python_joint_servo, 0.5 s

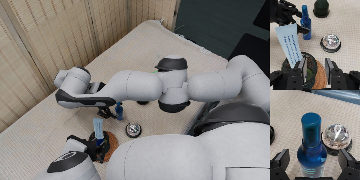R joints -121 -76 129 -48 45 52 127, 416 110 85, -72 -39 -58, -48 88 0, 70. L joints 22 -22 18 -159 -40 112 90, 312 314 215, 22 -71 -67, -95 -30 0, 28. Camera 24 422 986, 38 -42 -83, -74 -67 1
right.servo_j([-2.109, -1.326, 2.259, -0.831, 0.784, 0.913, 2.222])
right.gripper.move(0.070)
left.servo_j([0.389, -0.392, 0.318, -2.782, -0.706, 1.948, 1.569])
left.gripper.move(0.028)

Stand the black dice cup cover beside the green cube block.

right.servo_j([-2.122, -1.325, 2.259, -0.812, 0.784, 0.900, 2.227])
right.gripper.move(0.072)
